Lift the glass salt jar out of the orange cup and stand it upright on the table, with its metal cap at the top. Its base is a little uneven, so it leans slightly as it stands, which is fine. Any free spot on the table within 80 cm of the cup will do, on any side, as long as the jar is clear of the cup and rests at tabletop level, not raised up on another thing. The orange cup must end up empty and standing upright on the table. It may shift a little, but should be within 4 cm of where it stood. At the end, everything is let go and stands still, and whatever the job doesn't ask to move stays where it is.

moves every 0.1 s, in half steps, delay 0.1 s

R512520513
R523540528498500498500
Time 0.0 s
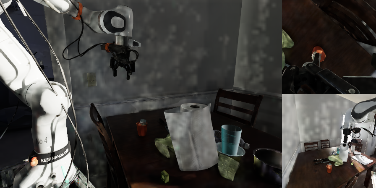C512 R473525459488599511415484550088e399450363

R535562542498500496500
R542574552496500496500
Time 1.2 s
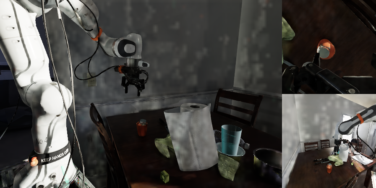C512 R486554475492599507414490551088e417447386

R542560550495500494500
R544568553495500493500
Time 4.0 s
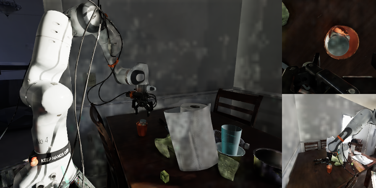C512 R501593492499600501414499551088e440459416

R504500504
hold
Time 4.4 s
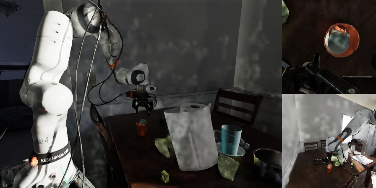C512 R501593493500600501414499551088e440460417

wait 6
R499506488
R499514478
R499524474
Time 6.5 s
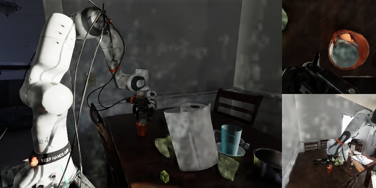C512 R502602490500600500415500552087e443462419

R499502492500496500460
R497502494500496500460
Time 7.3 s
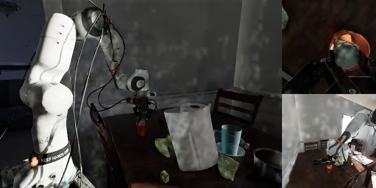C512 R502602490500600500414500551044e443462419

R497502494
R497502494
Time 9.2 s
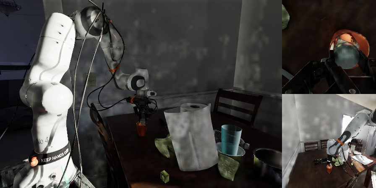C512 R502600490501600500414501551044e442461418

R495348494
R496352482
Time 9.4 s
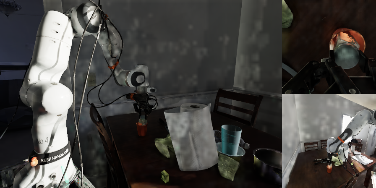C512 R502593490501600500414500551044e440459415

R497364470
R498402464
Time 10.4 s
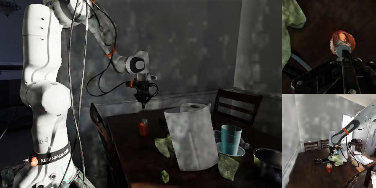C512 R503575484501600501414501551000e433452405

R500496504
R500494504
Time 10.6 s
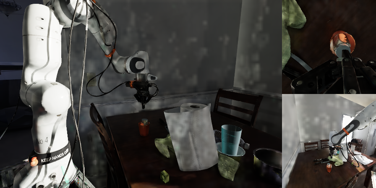C512 R503575484501600501414501551000e433452405

R500494504
R500494504
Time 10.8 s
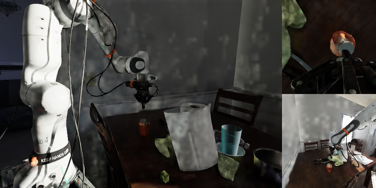C512 R503575484501600501414501551000e433452405

R500494504
R500494504
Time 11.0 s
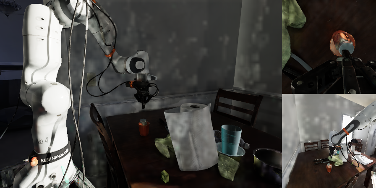C512 R503575484501600501414501551000e433452405

R500496502
R502496502
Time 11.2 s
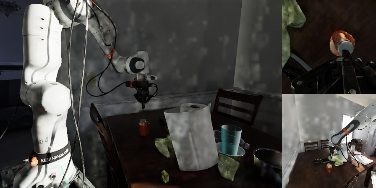C512 R503575485501600501414501550000e433452405

R502496500
R502496500
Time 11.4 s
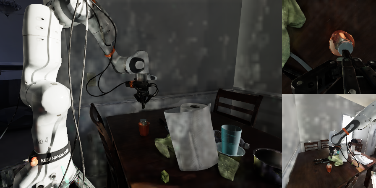C512 R503575485501600501414501550000e433452405

hold
hold
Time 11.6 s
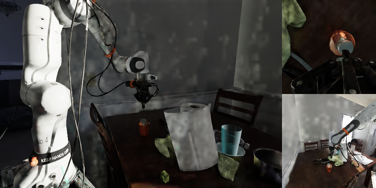C512 R503575485502600501414501551000e433452405

hold
hold
R497512506498500502540
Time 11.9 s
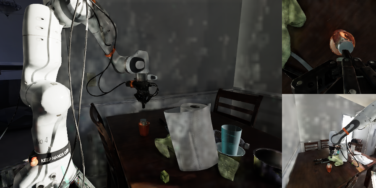C512 R503575485502600501414501551000e433452405

R497524512498500502540
R497544523498500502540
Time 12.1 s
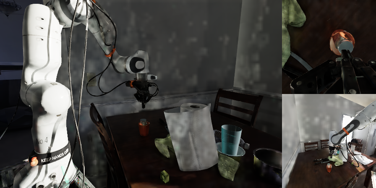C512 R503575485502600501414501550007e433452405

R499560530498502502540
R502556532498502502540
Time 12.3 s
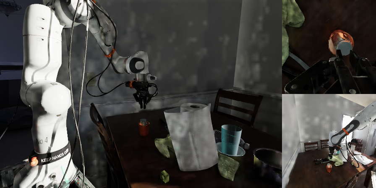C512 R502576486501600501413501550025e433453406

R506556534498502502540
R506552534500502502540
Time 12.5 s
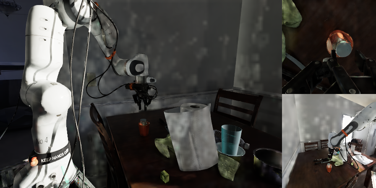C512 R501580487501600500413500550043e435454408

R506548534500502500540
R505542530500502500532
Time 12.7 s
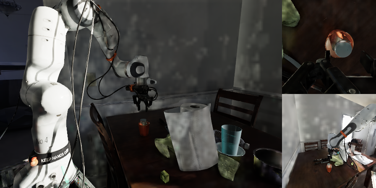C512 R502582489500600500413500550061e436455410

R503536528500502500523
R505532526500502500514
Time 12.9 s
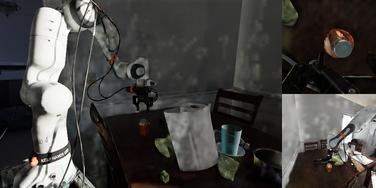C512 R502585490500600500414500550079e437456411

R503532524500502500505
R503532524
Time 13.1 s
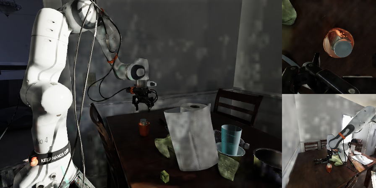C512 R502585490500600500414500550088e438457412

R503532524
R503530522
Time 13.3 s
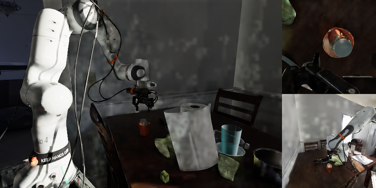C512 R502587491500600500414500550088e438457413

R502526520
R502522516
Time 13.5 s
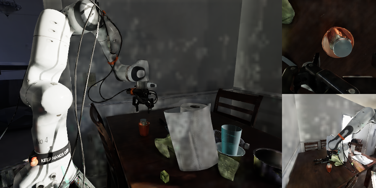C512 R502588492500600500414500550088e439458414

R502518516
R502516514
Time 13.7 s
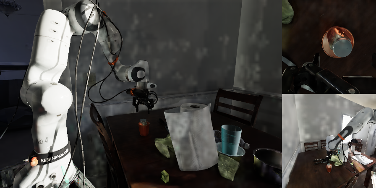C512 R502588492500600500414500550088e439458415

R502516514
R502516514
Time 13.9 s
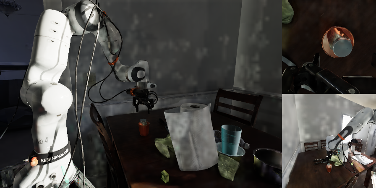C512 R502589492500600500414500550088e439458415

R501514512
R503512508
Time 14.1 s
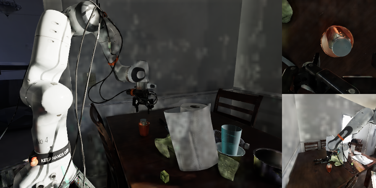C512 R502589493500600500414500551088e440459415

R504506502
R504500500
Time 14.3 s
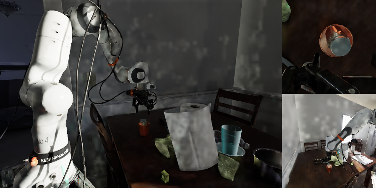C512 R502591494500600500414500551088e440459416

R502496498
R500496498
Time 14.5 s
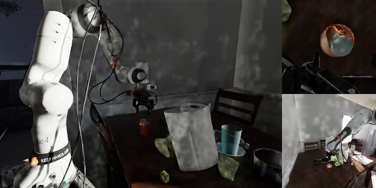C512 R502591494500600500414500551088e440460417

R498496498
R496498498
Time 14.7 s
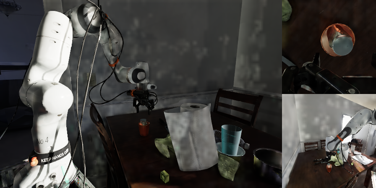C512 R502591494500600500414500551088e440460417

R496498498
R496498498
R496498498
R498498496
R498498496
R498498496
R498498496
R498498496
R498498496
R498498496
R498498496
R497512494
R495528493
R497538492
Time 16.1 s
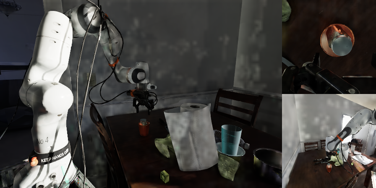C512 R502591494500600500414500551088e440460417

R500544496
R502544500
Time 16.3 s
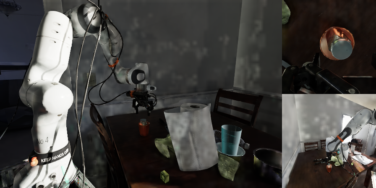C512 R501593493500600499414500551088e440460417

R504540504
R507536505
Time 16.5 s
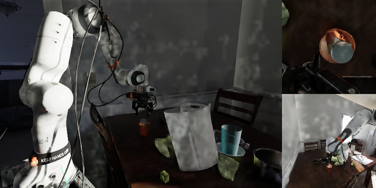C512 R501594492500600499414500551088e441460417

R507534507
R507534507
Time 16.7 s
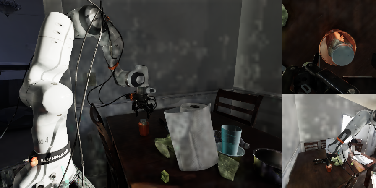C512 R501597492500600499414500551088e441461418

R507530507
R507530507
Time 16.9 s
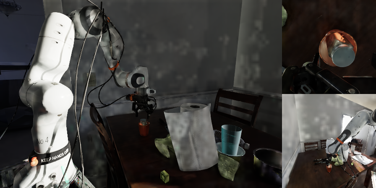C512 R501598492500600499414500551088e442461419

R507528507
R507524507502498500460
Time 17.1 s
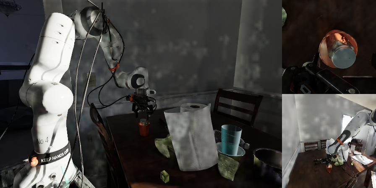C512 R501599492500600499414500551088e442462419

R507520507502498500460
R507516507502498500460
